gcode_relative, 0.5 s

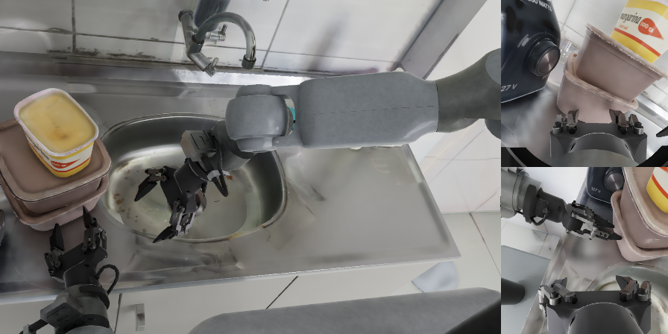R 396 104 75, -9 45 -89, 94 33 7, 88. L 417 232 47, 94 13 -30, 28 -80 53, 59. Camera -2 202 849, 52 -33 -79, -18 -95 27

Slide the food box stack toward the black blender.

T1 G91 G1 X0.0 Y0.0 Z0.0 A0.0 B0.0 C0.1 S89.4
T2 G91 G1 X22.0 Y9.2 Z0.5 A-0.2 B0.1 C1.5 S60.4
